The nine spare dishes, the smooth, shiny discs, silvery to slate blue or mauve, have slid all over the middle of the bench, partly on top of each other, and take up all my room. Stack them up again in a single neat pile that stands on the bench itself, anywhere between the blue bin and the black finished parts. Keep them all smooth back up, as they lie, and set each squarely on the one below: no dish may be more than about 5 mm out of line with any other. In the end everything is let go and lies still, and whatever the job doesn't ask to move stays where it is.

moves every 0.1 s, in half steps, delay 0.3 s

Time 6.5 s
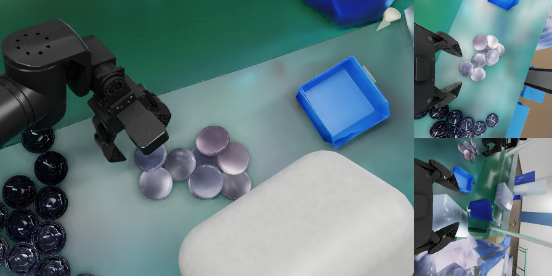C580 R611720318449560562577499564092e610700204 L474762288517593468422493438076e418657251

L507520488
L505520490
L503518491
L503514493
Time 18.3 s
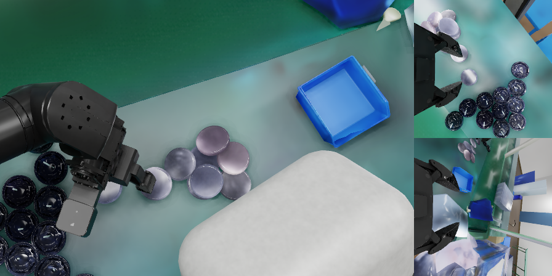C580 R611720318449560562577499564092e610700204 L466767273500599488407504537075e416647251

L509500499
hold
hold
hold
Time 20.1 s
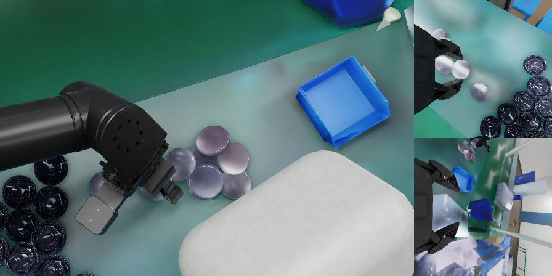C580 R611720318449560562577499564092e610700204 L479772272503600490420508560058e423650258

L499468506
L499472506
L500484504
L500492504
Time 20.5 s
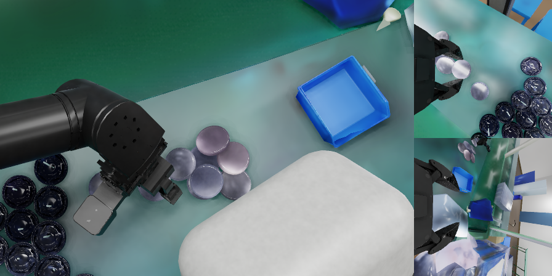C580 R611720318449560562577499564092e610700204 L478768272503599490420508559058e423648258

L501496502
hold
hold
hold
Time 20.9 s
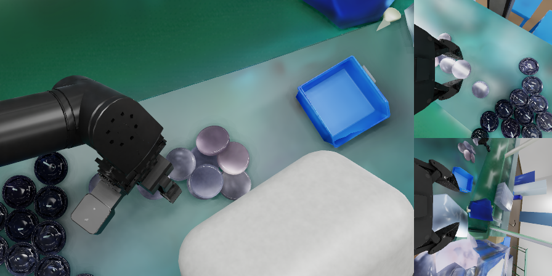C580 R611720318449560562577499564092e610700204 L478765272503599490420508559058e421646257

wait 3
L486502500499492503490e494500494
L451502501494470509490e477502479
L411504498488444515490e461504461
L386506493486432519490e450504449
L392506484485436517490e456504450
L424504485489456512490e470502465
L464504492496482505490e487502484
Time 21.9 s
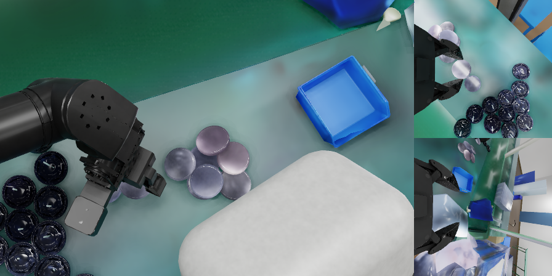C580 R611720318449560562577499564092e610700204 L467764272499599485407505536058e417646253

L491504497
L497504499
hold
hold
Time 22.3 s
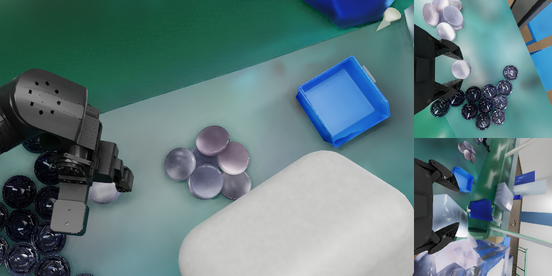C580 R611720318449560562577499564092e610700204 L455765270497598479401500511058e412647247

L498510504
L500518507
L500522507
L500520507
L499516506
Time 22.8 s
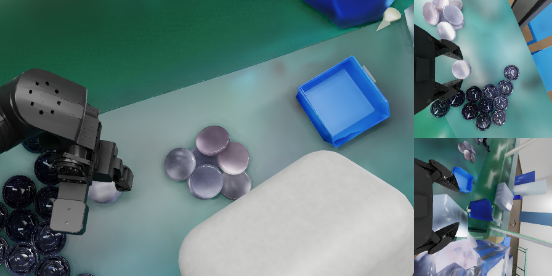C580 R611720318449560562577499564092e610700204 L455766270498598479401500511058e412647247

L499514503
L500514500
L500508500501500502518
L500504500501500502518
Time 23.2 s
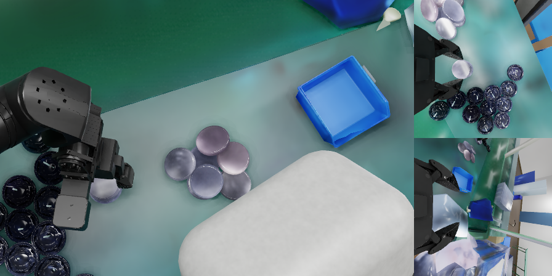C580 R611720318449560562577499564092e610700204 L455769272497598479401500511058e414649249

L502490496500500500515
L501478497497500499506
L500470500
L499470503
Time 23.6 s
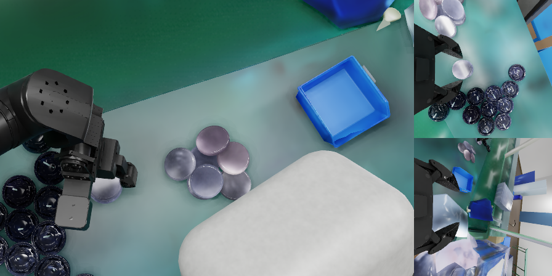C580 R611720318449560562577499564092e610700204 L455770272497598479401499511072e414649249

L500480500
L501492502
hold
hold
